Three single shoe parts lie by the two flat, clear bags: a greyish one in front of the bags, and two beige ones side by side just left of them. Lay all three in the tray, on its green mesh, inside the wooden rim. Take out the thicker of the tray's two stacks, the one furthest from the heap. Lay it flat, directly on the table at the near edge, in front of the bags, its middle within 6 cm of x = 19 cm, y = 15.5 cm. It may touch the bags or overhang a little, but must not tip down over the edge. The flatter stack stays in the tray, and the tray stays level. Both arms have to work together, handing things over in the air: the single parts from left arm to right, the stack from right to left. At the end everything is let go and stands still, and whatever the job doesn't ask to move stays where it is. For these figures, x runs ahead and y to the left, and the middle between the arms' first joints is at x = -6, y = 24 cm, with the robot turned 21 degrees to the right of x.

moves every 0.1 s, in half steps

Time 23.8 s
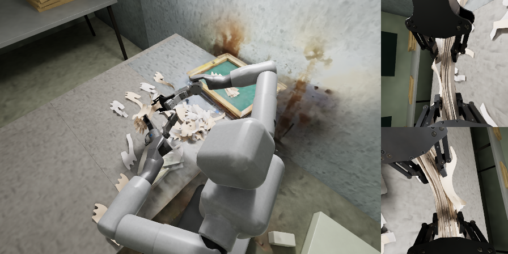C557 R447703413413547489453425547031e581644414 L440703398459531586540591486026e442665268

R499500498500500500523
R500500500500500500520
R501500504502502499505
hold
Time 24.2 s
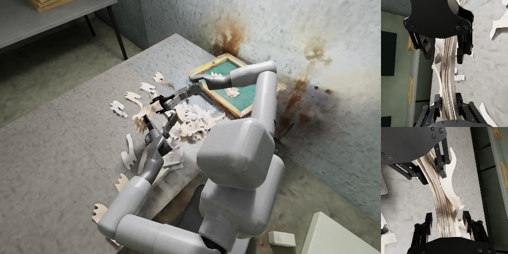C557 R447703413413547489453425547052e581644414 L440704398459532586540590486026e442665268

hold
hold
R508496503
R517492504
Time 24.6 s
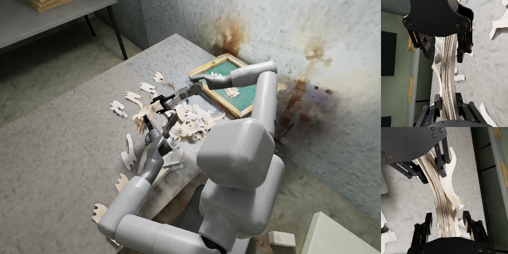C557 R448703413413548489453425546052e583645414 L440704398459532586540590486026e442665268

R538480507
R556472513
R576468530497502500500
R591470541493500498500
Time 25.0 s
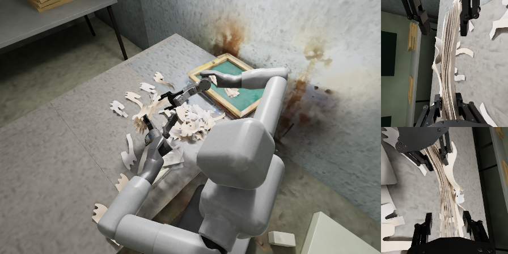C557 R461699416414549487451427547052e595649410 L440704398459531586540590486026e442665267

R573480508480502486500 L502500490
R550488473468504475500 L507502481498504501490
R534494444465500472500 L516508454500510503490
R534502444465500472500 L523512435500514503490
